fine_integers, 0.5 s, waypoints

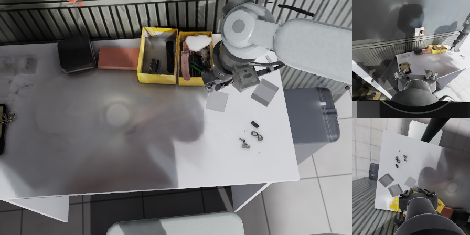R 508 -126 74, 12 9 -99, -26 96 5, 19. L 297 449 200, 75 -32 -58, -38 -93 2, 89. Camera 112 4 915, 36 -3 -93, -9 -100 0
50818,-12575,7369,-3966,29848,1096,1939,29749,44853,19986,25865,-4956,13232,8939

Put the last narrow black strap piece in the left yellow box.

43298,-25953,2773,-10600,29558,-92,1982,29749,44853,19987,25864,-4957,13232,8940
